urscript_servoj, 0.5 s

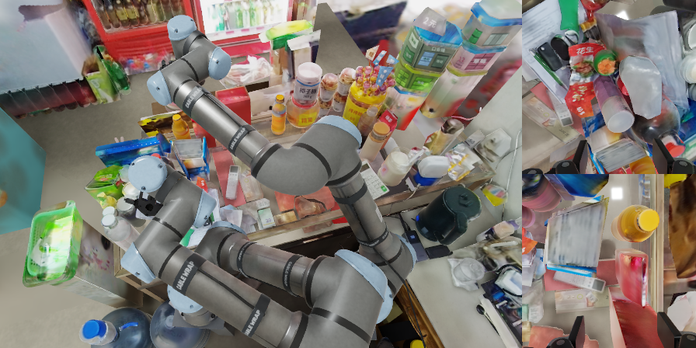R joints -38 -133 -39 -93 87 302, 608 303 311, 8 3 -100, 94 32 8, 66. L joints -26 -35 -139 -75 71 -107, 296 341 295, 44 16 -88, 15 96 25, 61. Camera -151 43 1097, 52 2 -85, 6 -100 1
servoj([-0.6679, -2.3290, -0.6851, -1.6282, 1.5243, 5.2785]) # right
rq_move(61) # right
servoj([-0.4456, -0.6045, -2.4297, -1.3165, 1.2323, -1.8697]) # left
rq_move(78) # left

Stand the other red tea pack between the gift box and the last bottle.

servoj([-0.7166, -2.2998, -0.7305, -1.6179, 1.5275, 5.1455]) # right
rq_move(62) # right
